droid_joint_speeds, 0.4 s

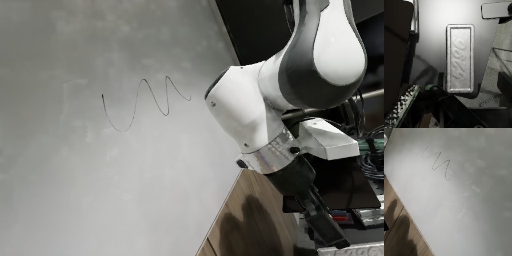R joints -13 10 52 -147 -3 140 25, 273 271 107, -27 -7 -96, -30 96 2, 70. Camera 216 595 444, 61 -78 -18, -76 -49 -43

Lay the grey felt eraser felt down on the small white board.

[0.16, -0.03, -0.16, 0.00, 0.07, 0.00, -0.06, 0.22]
